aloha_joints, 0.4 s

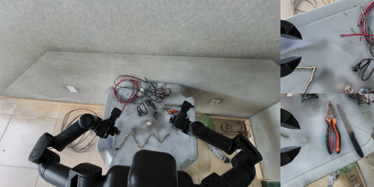R joints -59 -56 72 -126 -144 0 -89, 395 -182 103, 21 -9 -97, -41 -91 -1, 40. L joints -31 64 -36 -126 142 66 81, 320 216 98, 22 -10 -97, -41 -91 0, 41. Camera 52 50 1183, 45 2 -89, 8 -100 2
[-0.545, 1.117, -0.634, -2.207, 2.486, 1.147, 1.411, 0.44, -1.030, -0.975, 1.263, -2.196, -2.521, -0.005, -1.560, 0.43]

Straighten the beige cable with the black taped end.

[-0.682, 1.112, -0.879, -2.221, 2.550, 1.095, 1.473, 0.42, -1.060, -0.925, 1.370, -2.211, -2.592, -0.258, -1.552, 0.42]
